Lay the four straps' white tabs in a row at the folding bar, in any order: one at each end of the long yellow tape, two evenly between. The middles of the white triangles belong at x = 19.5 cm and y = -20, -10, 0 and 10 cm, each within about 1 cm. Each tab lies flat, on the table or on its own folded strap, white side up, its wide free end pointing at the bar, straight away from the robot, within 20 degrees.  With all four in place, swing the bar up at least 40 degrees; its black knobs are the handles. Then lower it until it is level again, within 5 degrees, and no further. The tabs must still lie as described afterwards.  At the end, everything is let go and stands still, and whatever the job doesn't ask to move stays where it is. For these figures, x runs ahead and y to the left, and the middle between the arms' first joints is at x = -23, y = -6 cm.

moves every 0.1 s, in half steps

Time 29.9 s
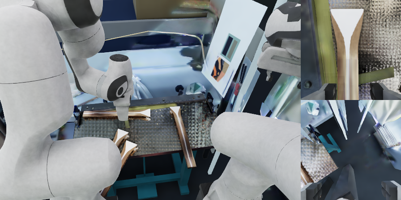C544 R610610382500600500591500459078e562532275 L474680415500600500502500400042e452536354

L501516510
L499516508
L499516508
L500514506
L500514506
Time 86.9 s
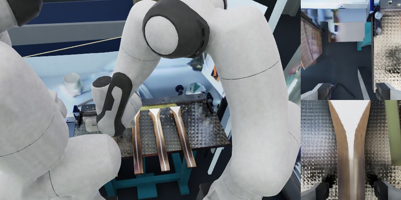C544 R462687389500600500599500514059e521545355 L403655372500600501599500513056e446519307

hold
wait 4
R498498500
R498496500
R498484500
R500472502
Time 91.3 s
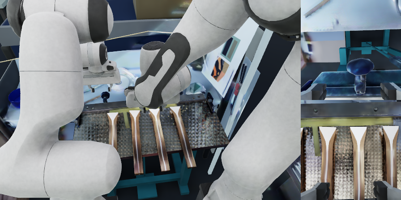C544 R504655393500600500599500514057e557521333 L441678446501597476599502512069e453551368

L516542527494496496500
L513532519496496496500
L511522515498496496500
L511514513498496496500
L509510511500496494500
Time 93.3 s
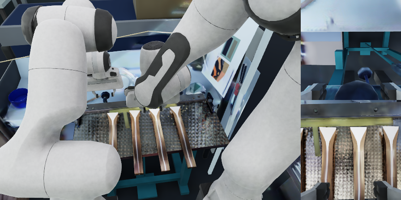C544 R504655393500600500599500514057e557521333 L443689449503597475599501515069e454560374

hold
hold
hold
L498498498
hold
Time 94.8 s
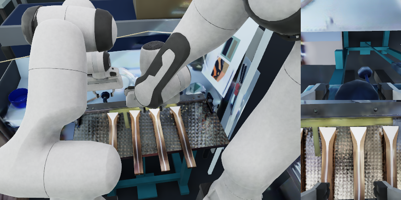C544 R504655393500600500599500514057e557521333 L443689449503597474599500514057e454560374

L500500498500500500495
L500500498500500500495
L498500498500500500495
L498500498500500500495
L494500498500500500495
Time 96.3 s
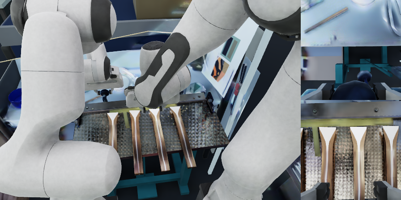C544 R504655393500600500599500514057e557521333 L443682449498600507599501514047e455549367

L502418454558500507500
L502422446556500506500
L502430444552500506500
L503438442548500506500
L502450444542500503500
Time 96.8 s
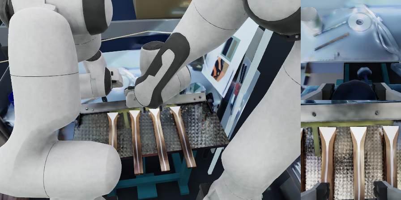C544 R504655393500600500599500514057e557521333 L444672443494592540599501514047e455542360

L502458446536500503500
L501470456522500502500
L499480464512500501500
L498486472
L498488476
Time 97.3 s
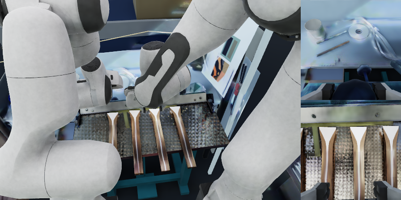C544 R504655393500600500599500514057e557521333 L445669440492586550599501514048e454540359

L498490478
L498490478
L498490478
L498490478
L497496486494500498500
L494502494486500497500
L494512504474500496500
L493520515464500495500
L490532525456500495500
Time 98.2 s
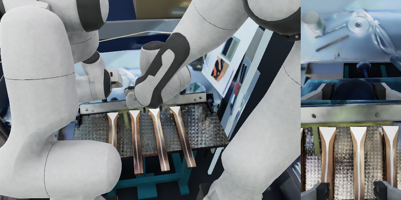C544 R504655393500600500599500514057e557521333 L445669440495592538599500514047e454539357

L489542533452500494500
L489552537450500494500
L489562543450498494500
L489572543452498494500
L489576541456500497500
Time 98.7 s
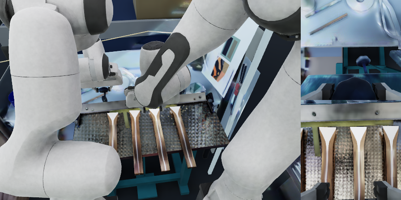C544 R504655393500600500599500514057e557521333 L444674444500600507599499514047e455542360

L489568535466500497500
L490566529470500500500
L490560523474500500500
L491556517476500500500
L491550515478500500500
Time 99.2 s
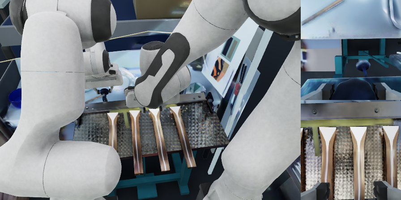C544 R504655393500600500599500514057e557521333 L444681447503599489599498514047e455550367

L493548511480500500500
L493548509480500500500
L493548509480500500500
L493544508484500503500
L493540508488500503500
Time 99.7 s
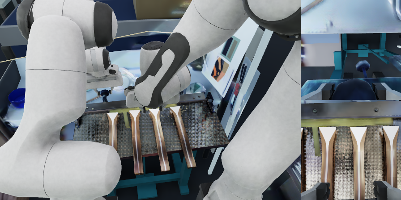C544 R504655393500600500599500514057e557521333 L443684448505598479599498514047e455555371

L494534506494500504500
L494530504496500504500
L494526504
L494524504
L494522502
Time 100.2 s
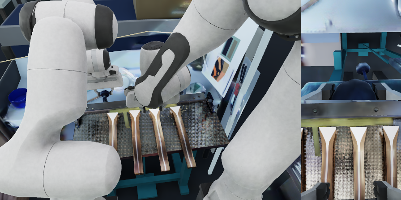C544 R504655393500600500599500514057e557521333 L443686449505597478599498514047e455557372

L494520502
L494516502
L494520496494500504500
L495522492492500503500
L495526492490498503500
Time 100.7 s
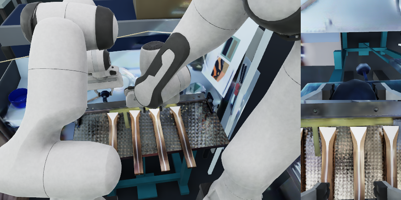C544 R504655393500600500599500514057e557521333 L443687449505597476599498513047e455558373

L495528492488498501500
L495528492486498501500
L495528492486498501500
L495524490490498501500
L495522490492498503500
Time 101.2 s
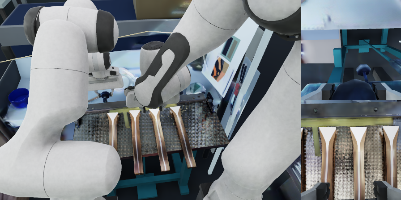C544 R504655393500600500599500514057e557521333 L443688449505596471599499513047e454561375

L495518490494498504500
L495516490496498504500
L495514490
L495514490
L495514490
L495514490
L497510492496498502522
L496508494496498502522
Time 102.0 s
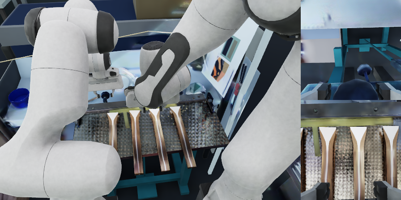C544 R504655393500600500599500514057e557521333 L443689448505595470599499513064e454562375

L502502500498496502512
L509492509
L515462513
L517438515
L515408515
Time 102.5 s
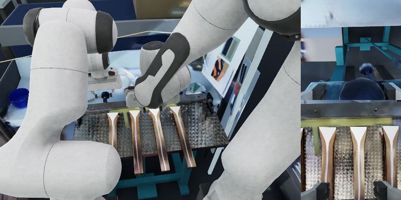C544 R504655393500600500599500514057e557521333 L441688448505595468599499513067e454561374

L515384513
L513376509
L513380507
L512414501
L512450495
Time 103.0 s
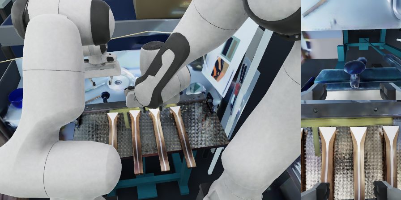C544 R504655393500600500599500514057e557521333 L442670451505595469599499513067e453553370

L513476491
L513492489
L513492491
L513490493
L512488497
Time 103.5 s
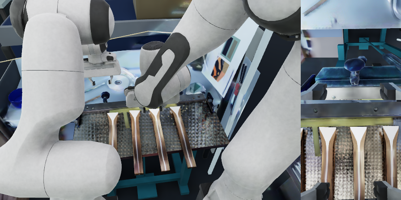C544 R504655393500600500599500514057e557521333 L442669451505595468599499514067e454552369

L512490497
L508492499
L504496498
hold
hold
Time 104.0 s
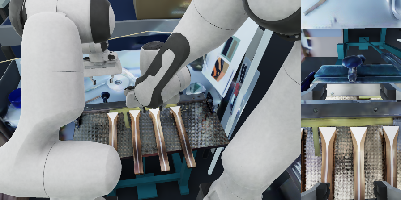C544 R504655393500600500599500514057e557521333 L443667450504595469599500514067e454550368

L498504502
L498504504
L498502504
L500502504
hold
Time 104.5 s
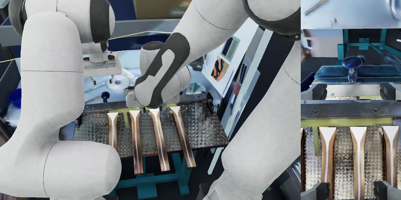C544 R504655393500600500599500514057e557521333 L443667450504595469599500514067e454550368

hold
hold
hold
hold
hold
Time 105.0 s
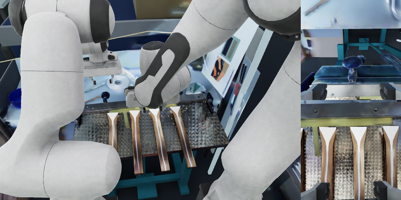C544 R504655393500600500599500514057e557521333 L443667450504595469599500514067e454550368

hold
hold
hold
hold
hold
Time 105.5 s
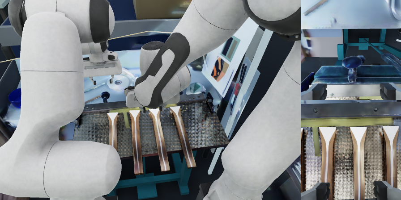C544 R504655393500600500599500514057e557521333 L443667450505595469599500514067e454550368

done
